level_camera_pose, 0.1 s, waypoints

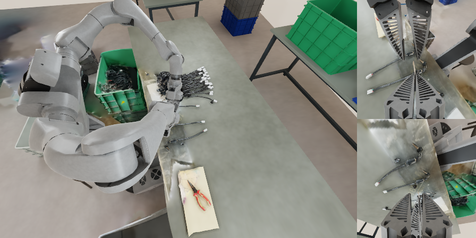R -33 801 466, 6 90 44, -98 -3 20, 36. L -33 835 531, -8 89 -45, -98 1 20, 0. Camera 949, 1 86 51, 100 -1 0
R492700366506590544402497520036 L492709383492589455402501520000

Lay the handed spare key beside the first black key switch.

R492699367507589545402499518037 L493709381492589455402500519000
